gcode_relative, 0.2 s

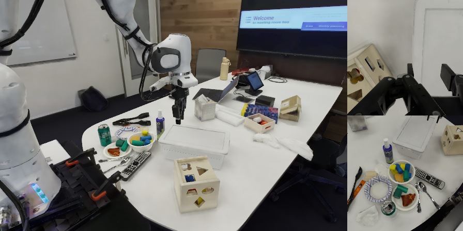R 553 -79 250, 0 0 -100, 91 42 0, 44. Camera 0 -570 635, 65 62 -44, 69 -73 -1

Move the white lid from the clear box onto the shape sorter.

G91 G1 X4.3 Y-12.0 Z-24.6 A0.0 B0.0 C0.0 S43.8
